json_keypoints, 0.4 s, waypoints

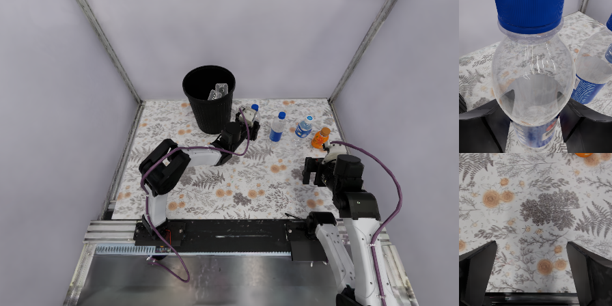R 188 -304 185, 79 1 -61, 1 -100 0, 87. L 429 -83 178, 82 -57 -7, -57 -82 1, 51. Camera -123 11 855, 51 1 -86, 0 -100 -1
{"right": {"points": [93.3, -304.9, 258.9, 187.2, -250.3, 185.2, 188.7, -356.8, 185.1]}, "left": {"points": [330.9, -15.3, 186.7, 409.2, -112.5, 178.2, 449.6, -53.8, 177.7]}}

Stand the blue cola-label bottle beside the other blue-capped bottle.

{"right": {"points": [93.3, -304.9, 258.8, 187.2, -250.0, 185.0, 188.6, -357.2, 185.0]}, "left": {"points": [336.5, -23.5, 137.0, 420.3, -112.8, 140.5, 448.5, -72.9, 141.2]}}
